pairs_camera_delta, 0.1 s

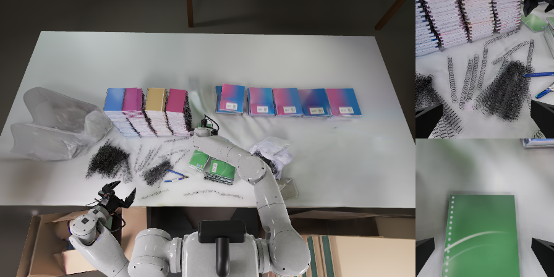R -20 -37 1309, 2 -18 98, 100 6 -1, 90. L -380 224 1063, 31 -47 83, 92 37 -13, 90. Camera 1235, 2 -39 -92

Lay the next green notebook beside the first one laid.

R: position x=-2 y=-8 z=-51 rotation rx=-0.2 ry=+0.1 rz=+1.1 grip=+1
